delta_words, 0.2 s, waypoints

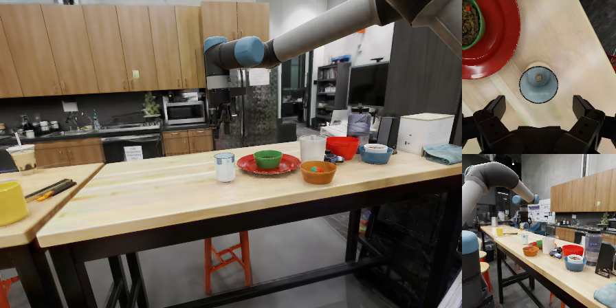R -38 159 761, 0 100 -1, -35 -1 -94, 85. Camera 327, -2 29 96, 100 6 0

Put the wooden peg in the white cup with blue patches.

done
